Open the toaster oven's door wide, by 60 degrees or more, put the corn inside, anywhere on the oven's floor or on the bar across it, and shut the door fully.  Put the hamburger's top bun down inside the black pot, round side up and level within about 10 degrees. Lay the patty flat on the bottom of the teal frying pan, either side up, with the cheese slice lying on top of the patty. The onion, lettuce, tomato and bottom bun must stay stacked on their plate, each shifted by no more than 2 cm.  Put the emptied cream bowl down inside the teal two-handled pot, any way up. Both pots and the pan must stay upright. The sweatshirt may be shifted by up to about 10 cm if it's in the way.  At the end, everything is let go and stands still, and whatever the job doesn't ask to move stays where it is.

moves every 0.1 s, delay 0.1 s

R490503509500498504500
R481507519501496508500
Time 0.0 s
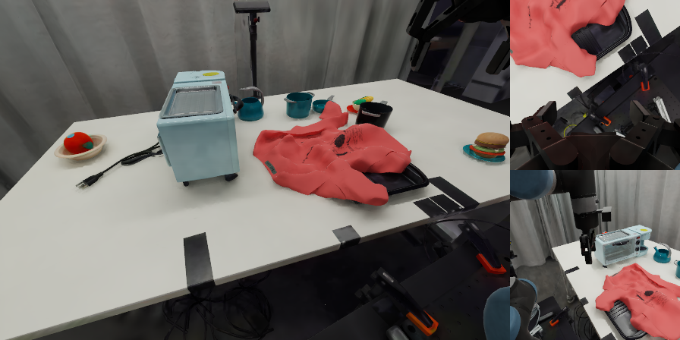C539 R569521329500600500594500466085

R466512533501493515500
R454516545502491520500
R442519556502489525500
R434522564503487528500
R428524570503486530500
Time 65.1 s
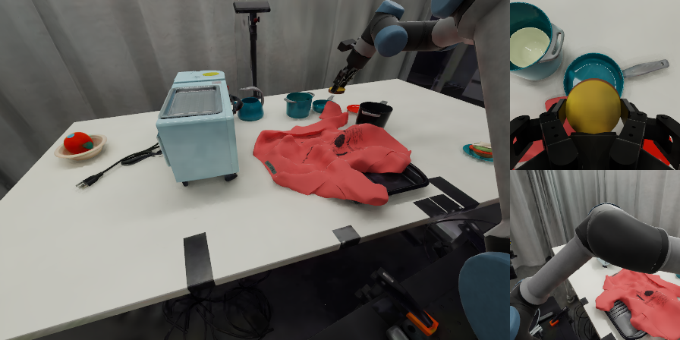C539 R582576478471591529572501569061

R472547530
R479549523
R485549517
R491542511
R495535507
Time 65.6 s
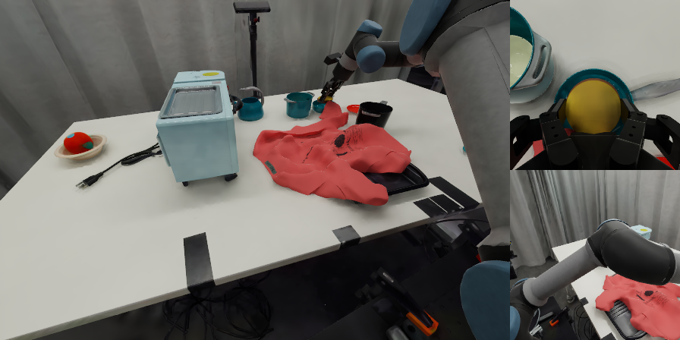C539 R575589485471591529572501569061

R497524504
R499515502
R500508501500501499514
R500504501500501499506
R501502501500501499506
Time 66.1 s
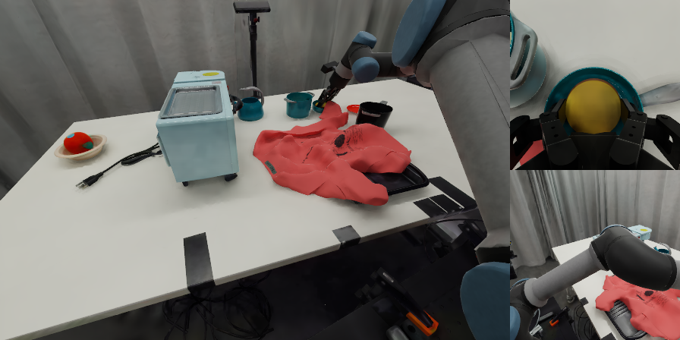C539 R574595486471591529572501569061

R501501501500500500506
hold
hold
hold
hold
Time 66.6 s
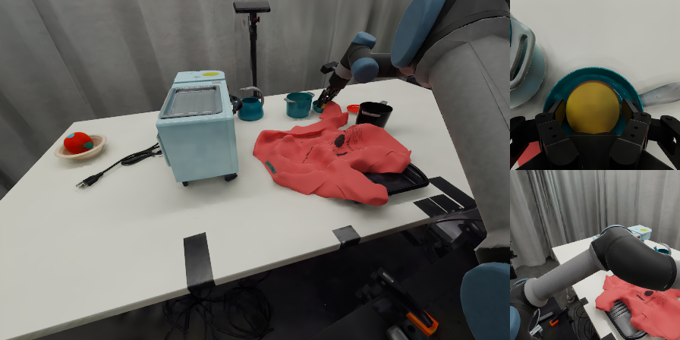C539 R574595486471591529572501569067

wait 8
R500488499
R501475498
R505459494
R509445490
R520437479500500500513
R529433469500500500513
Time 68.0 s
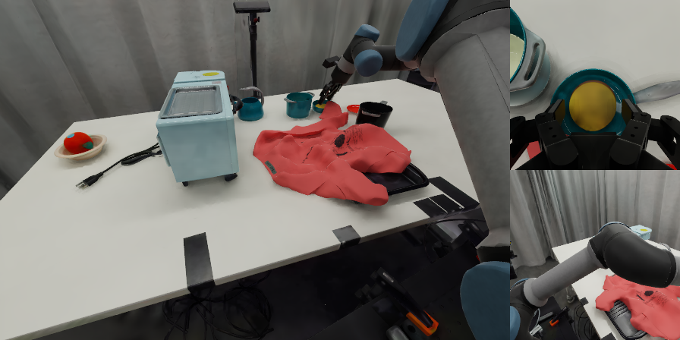C539 R576586484471591529572501569067

R532439466500500500518
R531446466501500500518
R523461474501500500506
R515474483501500500505
R508484490
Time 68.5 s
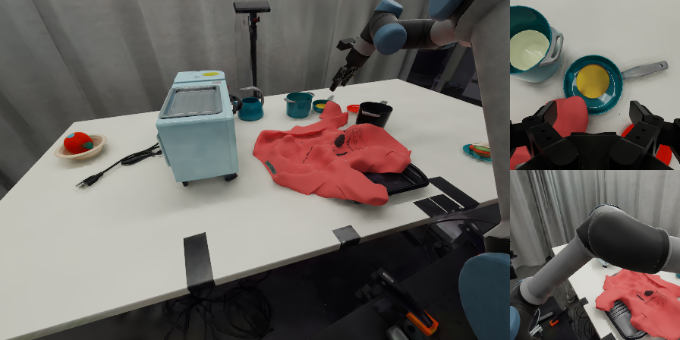C539 R584571475471591529572501569085

R504490495
R502493497
R500495499
R500496499
R500497500
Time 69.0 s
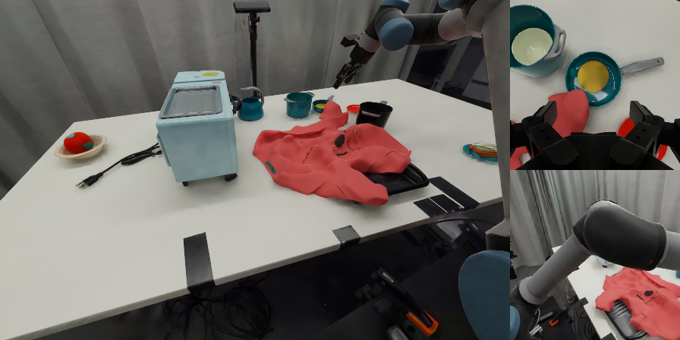C539 R585570474471591529572501569085

R500498501
hold
hold
hold
hold
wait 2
